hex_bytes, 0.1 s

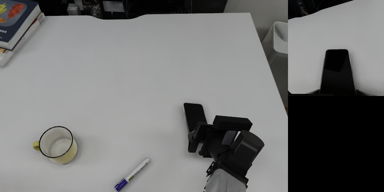R 179 726 289, -16 48 86, 97 25 4, 72. Camera 771, 0 86 52, 100 -1 0

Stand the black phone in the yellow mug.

81278480C8287B88C8958
